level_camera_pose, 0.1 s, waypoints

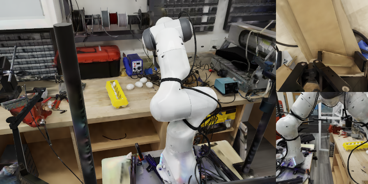R 291 732 1300, 20 98 4, -93 18 31, 66. Camera 772, 0 51 86, 100 0 0
R573683575520598504407518531066

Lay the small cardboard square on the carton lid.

R570669572521598505407518532025
